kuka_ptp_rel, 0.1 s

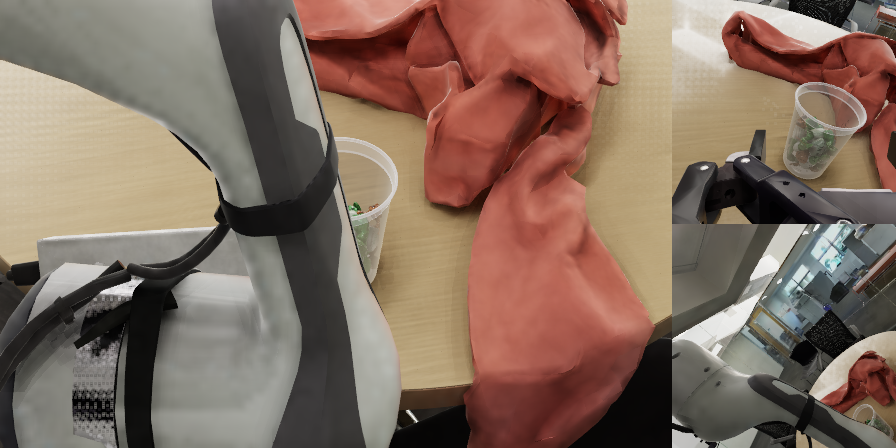R joints -6 51 -16 -130 112 98 -10, 500 14 160, 60 73 -32, 80 -56 23, 88. Camera 295 -461 768, 32 58 -75, 88 -47 1

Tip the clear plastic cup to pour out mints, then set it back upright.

PTP_REL {A1 -0.67, A2 2.04, A3 1.71, A4 1.30, A5 2.80, A6 0.37, A7 1.78}
